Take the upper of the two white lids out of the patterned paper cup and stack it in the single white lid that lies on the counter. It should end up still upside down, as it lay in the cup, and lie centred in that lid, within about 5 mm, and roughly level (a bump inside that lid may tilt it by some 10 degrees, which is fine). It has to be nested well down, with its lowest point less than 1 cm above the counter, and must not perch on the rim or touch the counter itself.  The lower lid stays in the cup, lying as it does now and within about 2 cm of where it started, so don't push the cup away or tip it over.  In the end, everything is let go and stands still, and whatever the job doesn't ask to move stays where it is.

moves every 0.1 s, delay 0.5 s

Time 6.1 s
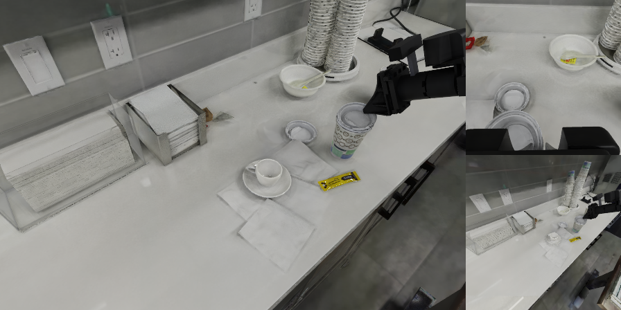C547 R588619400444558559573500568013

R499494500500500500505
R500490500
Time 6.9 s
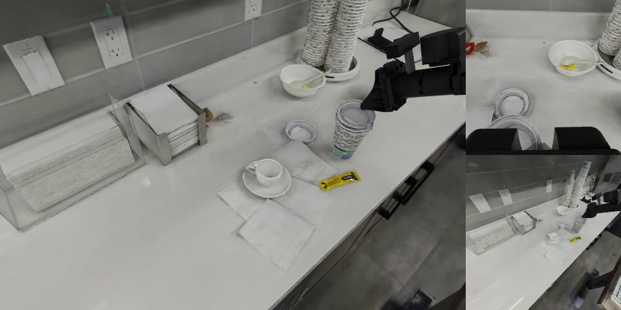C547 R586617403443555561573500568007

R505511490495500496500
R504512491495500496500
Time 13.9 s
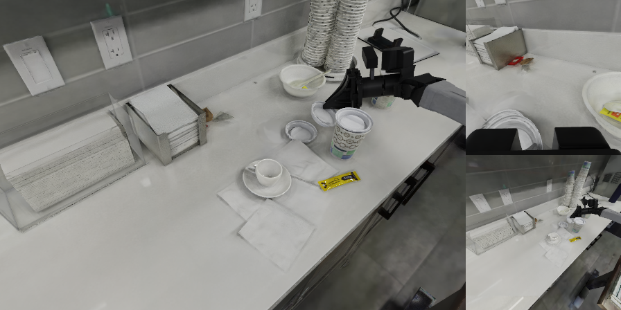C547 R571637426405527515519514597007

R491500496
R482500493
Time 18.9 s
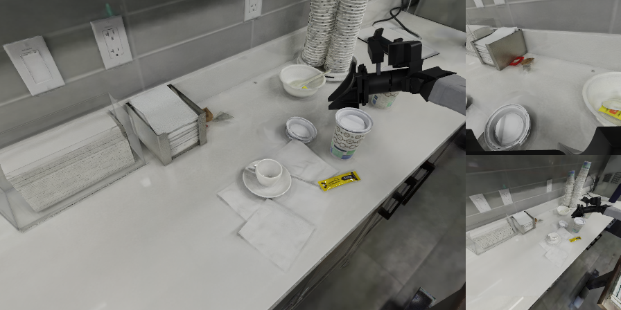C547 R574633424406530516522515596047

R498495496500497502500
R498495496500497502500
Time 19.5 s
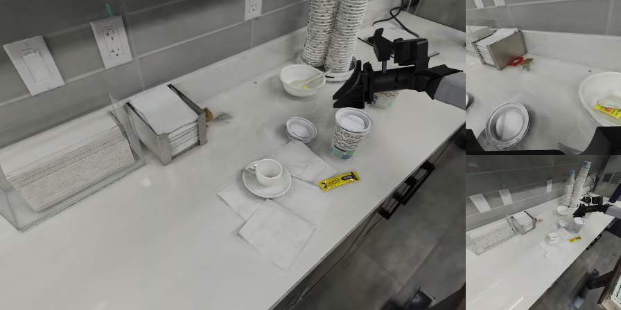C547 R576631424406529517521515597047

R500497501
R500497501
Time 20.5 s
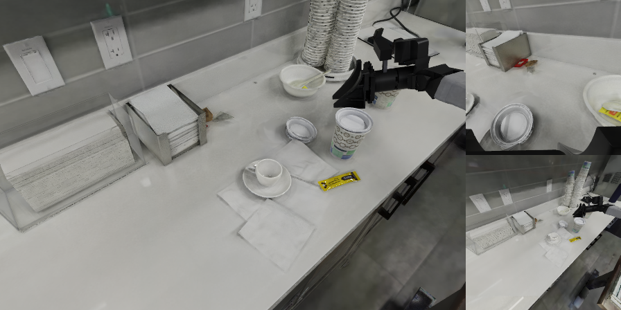C547 R576630423405528514519515597047

R500503500
R500503500
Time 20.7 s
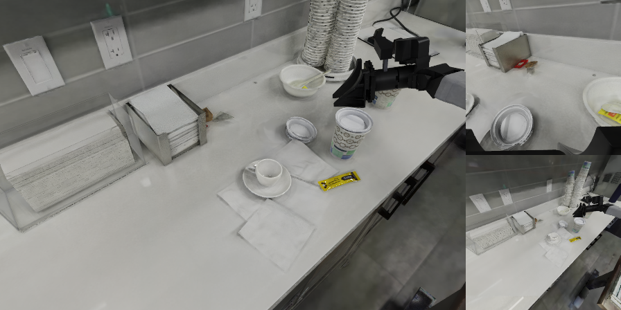C547 R576629423405528514518514597047

R500502500
R500502500
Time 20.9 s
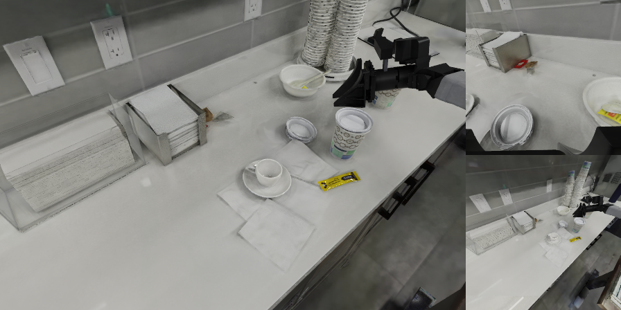C547 R576629423405527514518514597047

R500502500
R500502500
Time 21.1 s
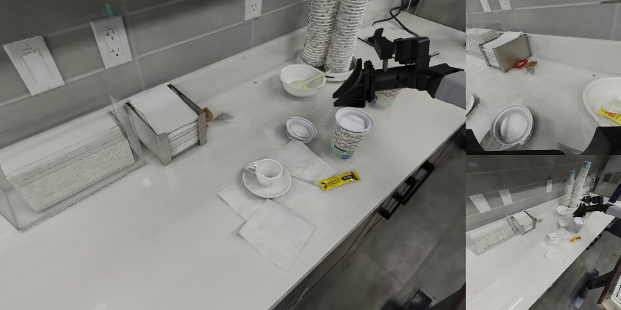C547 R576629423405527514518514597047

R500502500
R500502500
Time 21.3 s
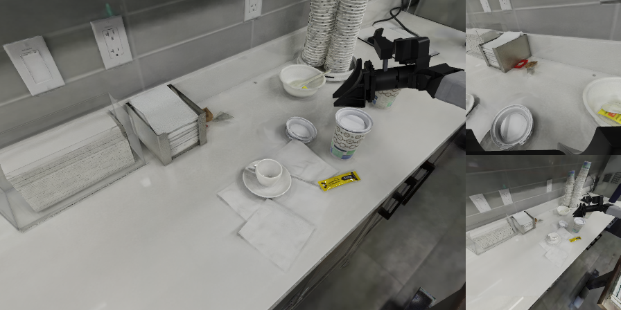C547 R576629423405527514518514597047

R500502500
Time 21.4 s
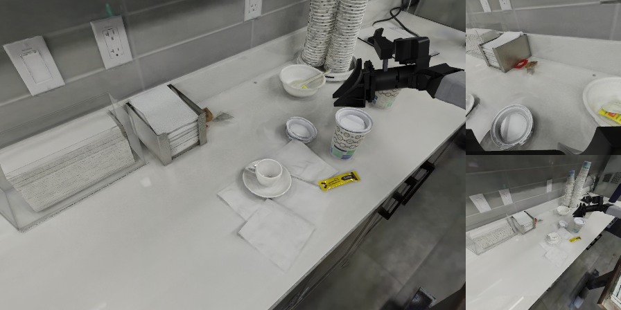C547 R576629423405527514519514597047

done
